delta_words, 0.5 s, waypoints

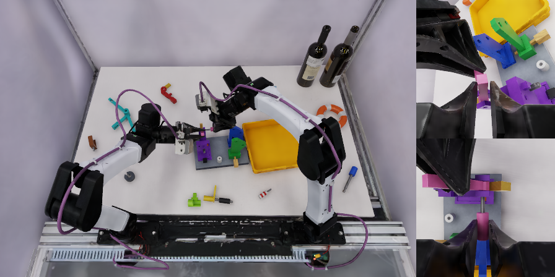R 1 813 501, -71 70 -8, -12 0 99, 13. L -42 790 465, 97 24 10, -9 67 -74, 11. Camera 970, -2 87 49, 100 3 0

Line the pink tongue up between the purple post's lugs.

R left 7 near 1 close 13 L right 0 close 11
